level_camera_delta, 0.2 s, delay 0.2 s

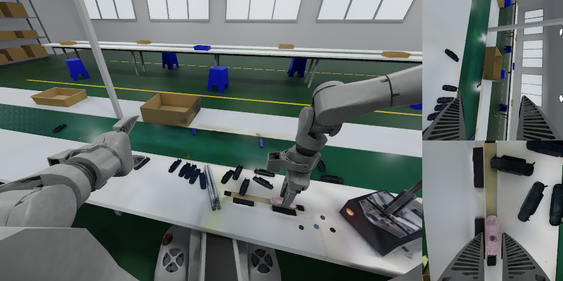R 271 551 381, 0 100 0, 24 0 97, 37. L -223 299 424, 0 33 94, -3 -94 33, 119. Base. Camera 577, 0 59 81, 100 0 0

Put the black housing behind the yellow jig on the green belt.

R502487500500501499503 L500500500 B500500500
